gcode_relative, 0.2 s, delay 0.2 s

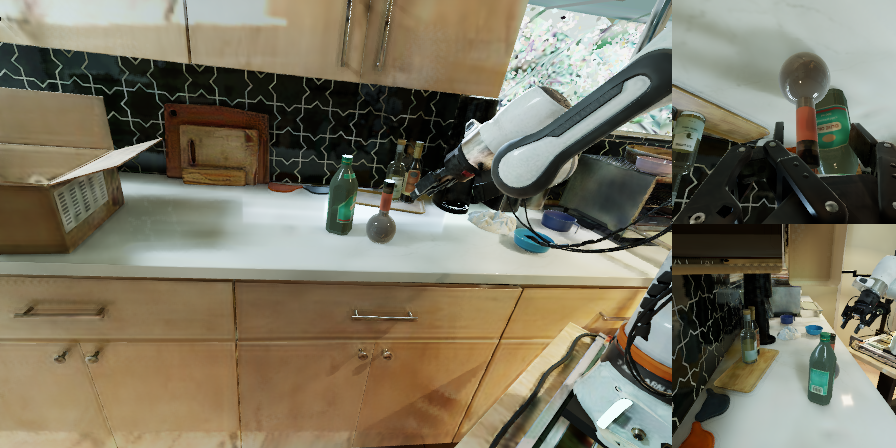R 506 12 188, 64 2 -77, -5 100 -1, 63. Camera 51 663 445, 69 -57 -44, -59 -80 10

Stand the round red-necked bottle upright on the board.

G91 G1 X5.9 Y-1.7 Z-3.4 A0.1 B-1.3 C0.0 S63.3
